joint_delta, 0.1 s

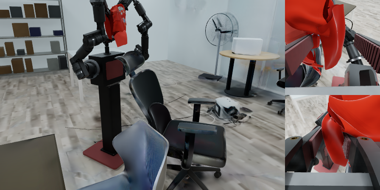R joints 34 52 98 -49 120 136 -2, 153 -228 1382, -40 75 -53, 88 47 0, 33. L joints -75 89 -71 -41 -84 107 -31, 114 -59 1415, 14 -83 -55, -99 -16 -1, 74. Camera 1330 -1475 1393, -53 78 -34, 83 56 0

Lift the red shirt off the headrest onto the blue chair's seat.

R500500500500500502501491 L487455484469497509480501
